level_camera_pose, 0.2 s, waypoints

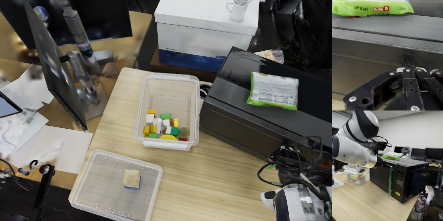R 383 659 235, 22 36 91, 97 0 -24, 0. Camera 889, 0 88 48, 100 0 0
R596665309522536591597500476000

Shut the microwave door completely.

R591664303521537591597500478040
